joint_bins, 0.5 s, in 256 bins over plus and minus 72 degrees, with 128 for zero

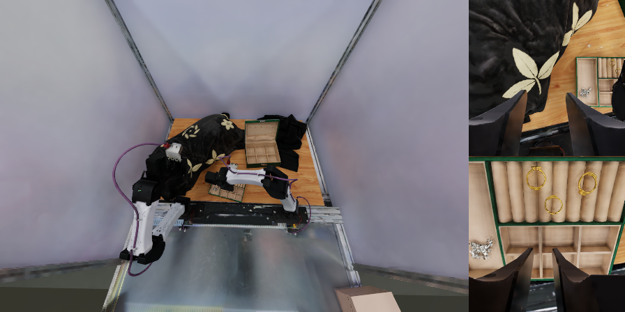R joints 74 117 90 -63 25 87, 139 55 54, 39 -11 -91, -23 -97 2, 24. L joints -9 35 66 -65 4 2, 162 268 288, 80 -20 -56, -23 -97 1, 45. Camera -174 -5 949, 51 3 -86, 3 -100 -2

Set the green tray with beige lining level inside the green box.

128 129 124 133 128 128 70 128 128 128 128 128 128 133
